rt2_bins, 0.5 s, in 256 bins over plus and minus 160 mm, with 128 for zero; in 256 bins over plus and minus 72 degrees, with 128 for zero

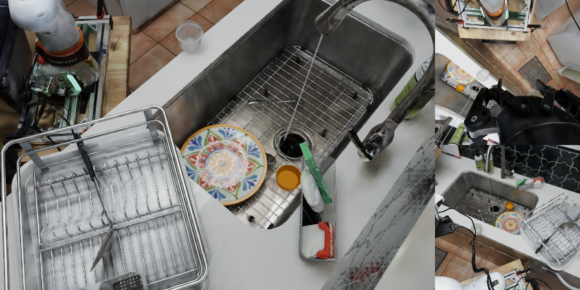R 295 91 258, 3 7 -100, -1 100 7, 88. Camera 392 -792 777, 4 47 -88, 100 -7 1

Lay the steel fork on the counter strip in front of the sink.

0 197 95 92 127 129 128 27
